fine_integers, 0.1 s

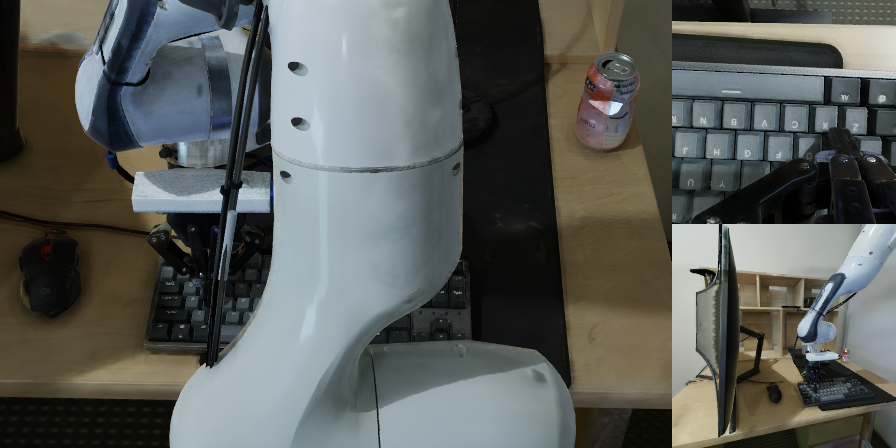R 395 183 44, -35 -1 -94, -3 100 0, 0. Camera -409 3 985, 70 4 -71, 5 -100 0
39465,18327,4410,354,-27867,47,0

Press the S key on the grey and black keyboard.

39117,18575,3996,254,-27845,-123,0
